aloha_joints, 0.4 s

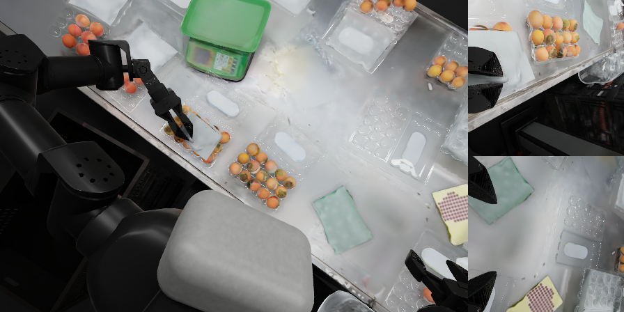R joints 8 -37 -27 -132 31 80 90, 377 -437 237, 52 24 -82, 40 -92 -1, 92. L joints -42 84 -85 -87 30 -39 -61, 237 301 116, -22 -75 -63, -96 28 -1, 8. Camera 146 31 1002, 15 12 -98, 63 -78 0
[-0.738, 1.463, -1.479, -1.527, 0.532, -0.686, -1.060, 0.09, 0.133, -0.649, -0.466, -2.311, 0.541, 1.392, 1.578, 1.00]

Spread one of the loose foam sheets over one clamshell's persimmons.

[-0.704, 1.422, -1.502, -1.455, 0.503, -0.739, -1.022, 0.00, 0.133, -0.649, -0.466, -2.311, 0.541, 1.392, 1.578, 1.00]
